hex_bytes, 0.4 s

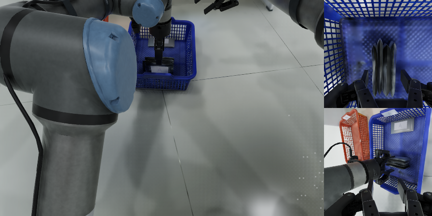R 136 424 725, -71 71 3, 71 71 -3, 44. L 1 629 708, -1 100 -1, 5 1 100, 60. Camera 703, 1 80 60, 100 -2 0

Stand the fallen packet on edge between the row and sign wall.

8008008008008008007FB7FF8037B880080080A50E
